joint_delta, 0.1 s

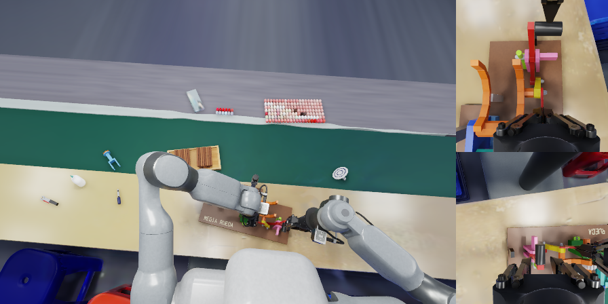R joints 59 3 -88 135 3 30 -77, 279 -205 194, 5 26 -97, 17 95 26, 33. L joints -56 -86 103 -110 -93 31 9, 307 -86 102, -4 -26 -96, -99 17 -1, 3. Camera 69 37 1256, 44 2 -90, 8 -100 1

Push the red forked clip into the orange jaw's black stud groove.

R500500500500500500500501 L504496499503497502497497
